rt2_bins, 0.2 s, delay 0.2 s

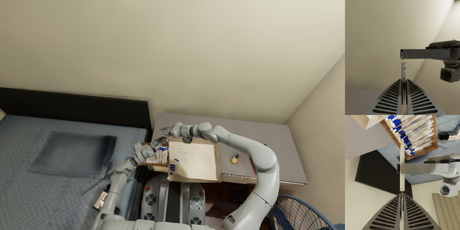R 599 117 304, 29 80 -52, -92 38 7, 3. L 580 97 242, 66 -73 20, -71 -51 49, 9. Camera -45 3 1295, 62 4 -78, 9 -100 1

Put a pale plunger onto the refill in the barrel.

0 127 127 126 128 128 128 255 128 128 128 128 128 128 249
